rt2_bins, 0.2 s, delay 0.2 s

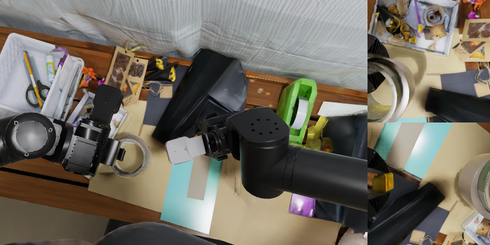R 314 25 109, 5 24 -97, 82 54 18, 28. L 216 224 122, 9 -1 -100, 0 -100 1, 16. Camera 159 27 1021, 19 6 -98, 30 -95 0

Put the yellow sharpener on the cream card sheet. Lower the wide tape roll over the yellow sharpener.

0 101 161 120 131 131 130 223 128 143 128 128 128 128 255
